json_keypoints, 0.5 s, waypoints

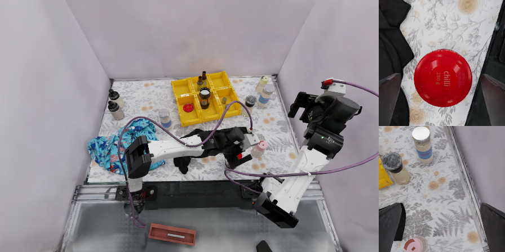R 229 -409 367, 91 -23 -36, -25 -97 0, 88. L 137 -173 150, 19 -67 -72, -96 -27 0, 90. Camera -188 19 949, 51 2 -86, -1 -100 -3
{"right": {"points": [120.0, -381.4, 410.1, 242.0, -356.7, 367.5, 215.2, -461.5, 367.2]}, "left": {"points": [113.7, -92.4, 236.3, 84.0, -187.8, 150.2, 189.5, -158.1, 150.6]}}

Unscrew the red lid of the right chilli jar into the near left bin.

{"right": {"points": [119.8, -381.8, 410.0, 241.8, -356.8, 367.5, 215.3, -461.4, 367.0]}, "left": {"points": [111.6, -93.8, 230.7, 109.8, -180.0, 143.3, 159.2, -166.2, 143.8]}}
